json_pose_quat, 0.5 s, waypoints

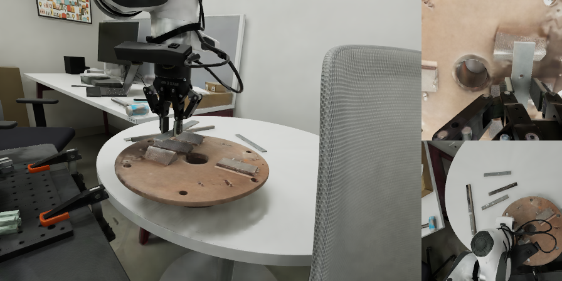R 378 -50 136, -1 0 -100, -55 83 1, 22. Camera 150 -499 298, 57 75 -34, 81 -58 9
{"arm": {"position": [0.378, -0.050, 0.136], "rotation": [0.003, 0.290, -0.957, -0.003], "gripper": 0.022}}

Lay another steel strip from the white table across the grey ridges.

{"arm": {"position": [0.379, -0.050, 0.121], "rotation": [0.001, 0.292, -0.956, -0.002], "gripper": 0.000}}
